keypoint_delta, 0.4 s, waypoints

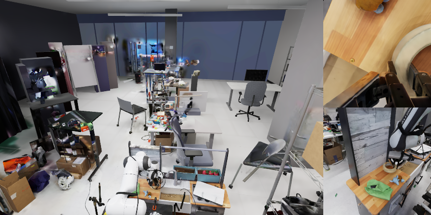R -59 1511 1303, 3 100 -1, -41 2 91, 21. Camera 1710, 0 40 92, 100 0 0

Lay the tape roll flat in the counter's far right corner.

R498514505483501522501499483
